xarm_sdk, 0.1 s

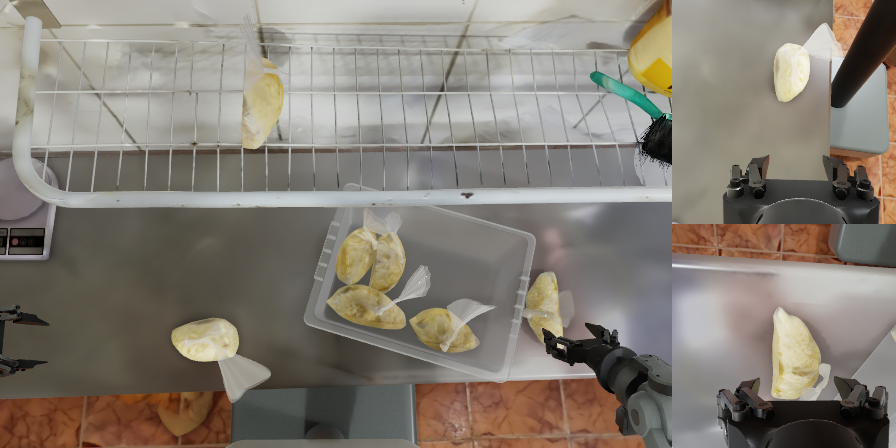R 269 -464 103, 47 4 -88, -12 99 -2, 85. L 232 473 213, -1 -42 -91, -99 -12 6, 63. Camera 163 -5 1158, 28 -2 -96, 0 -100 2
right.set_servo_cartesian([268.8, -463.8, 103.1, -178.8, 28.3, -172.6])
right.set_gripper_position(813)
left.set_servo_cartesian([232.3, 472.8, 213.1, 176.1, -24.3, -81.3])
left.set_gripper_position(600)

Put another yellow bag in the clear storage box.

right.set_servo_cartesian([275.3, -458.4, 56.1, -179.0, 26.5, -172.7])
right.set_gripper_position(850)
left.set_servo_cartesian([232.3, 472.8, 213.1, 176.0, -24.2, -81.3])
left.set_gripper_position(610)
